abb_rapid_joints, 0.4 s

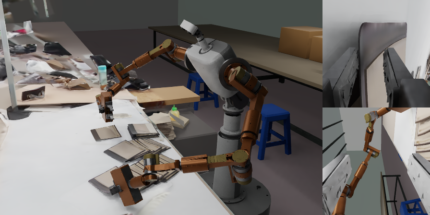R joints -14 47 35 -81 155 46 -11, 732 -76 219, -6 100 -5, 0 -5 -100, 41. L joints 17 39 -42 -73 -115 37 -25, 834 364 42, 37 -74 -56, 24 -50 83, 16. Base. Head -8 57. Camera 1061 1572 862, -33 -88 -34, -94 35 0
T_ROB_R: MoveAbsJ [-13.5,47.2,34.7,-81.2,154.8,46.5,-10.7], vmax, fine, tool0;
T_ROB_R: g_MoveTo 41.3;
T_ROB_L: MoveAbsJ [16.8,39.0,-41.6,-72.8,-114.9,37.2,-25.3], vmax, fine, tool0;
T_ROB_L: g_MoveTo 16.1;
Set_base [0.0,0.0,0.0];
Set_head [-7.6,57.2];

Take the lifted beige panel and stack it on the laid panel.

T_ROB_R: g_MoveTo 42.0;
T_ROB_L: MoveAbsJ [24.3,44.0,-55.5,-67.6,-126.4,41.2,-8.0], vmax, fine, tool0;
T_ROB_L: g_MoveTo 0.0;
Set_head [-7.5,57.2];
